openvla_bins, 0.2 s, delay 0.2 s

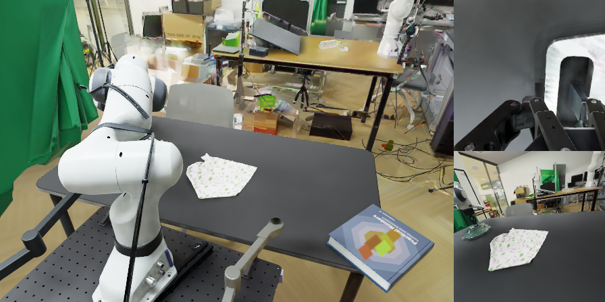R -476 -79 1499, -9 76 64, 61 55 -57, 35. Camera 778, 0 -83 -55

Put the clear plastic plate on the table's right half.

128 128 128 128 128 128 101
